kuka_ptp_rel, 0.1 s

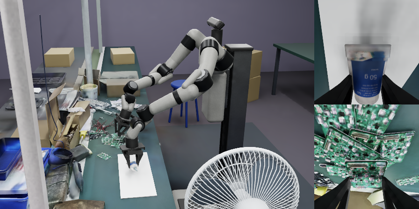R joints -36 -1 -46 -71 -103 -53 -51, 521 96 59, 38 13 -92, -29 96 1, 43. L joints -44 56 -55 -75 -15 20 -63, 458 419 44, -2 12 -99, -98 -20 -1, 35. Camera 509 1793 834, -11 -93 -34, -99 11 0

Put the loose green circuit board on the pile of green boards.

R: PTP_REL {A1 0.15, A2 -0.53, A3 -0.04, A4 1.15, A5 -1.15, A6 0.38, A7 0.97}
R: GRIP(32.1)
L: PTP_REL {A1 0.50, A2 -0.41, A3 0.18, A4 0.65, A5 -0.17, A6 -0.30, A7 0.50}
L: GRIP(24.7)
